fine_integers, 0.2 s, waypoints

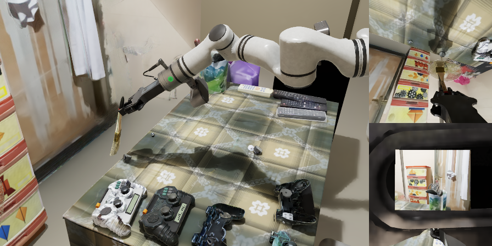R 433 -318 145, 92 27 -27, 28 -96 0, 66. L 672 305 174, 75 29 -60, -39 92 -4, 19. Camera 146 961 634, 39 -76 -52, -89 -46 0
43265,-31825,14531,-23596,-3373,-17817,6560,67191,30493,17367,-4626,21698,1796,1882

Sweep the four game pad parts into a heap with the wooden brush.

43265,-31825,14531,-23596,-3373,-17817,6560,66767,30591,15604,-4816,21670,1883,0
